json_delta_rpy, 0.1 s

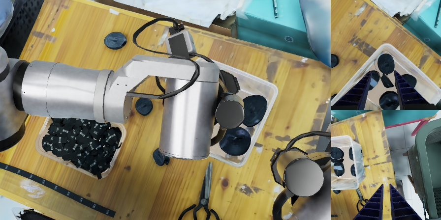R 299 -199 129, 27 8 -96, -18 -98 -13, 15. L 399 8 57, 37 15 -92, 59 -80 10, 51. Camera 198 -147 854, 17 26 -95, 35 -92 -19

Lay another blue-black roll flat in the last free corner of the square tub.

{"right": {"grip": 0.14}, "left": {"position": {"x": -16.5, "y": 3.3, "z": 14.0}, "rotation": {"roll": 0.4, "pitch": 1.2, "yaw": -3.1}, "grip": 0.48}}
